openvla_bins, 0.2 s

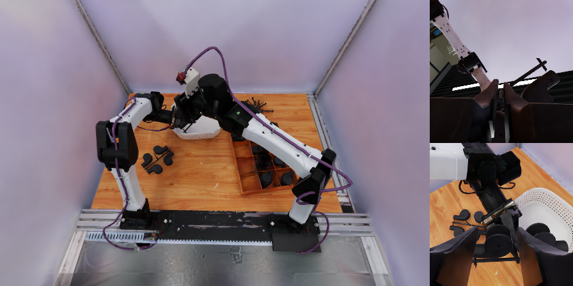R -112 -126 658, -76 -32 56, 59 -69 41, 50. L -89 -93 762, 98 18 12, 17 -98 10, 4. Camera 853, -2 -51 -86

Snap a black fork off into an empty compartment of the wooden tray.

128 129 129 128 128 128 141 128 128 128 128 128 128 0
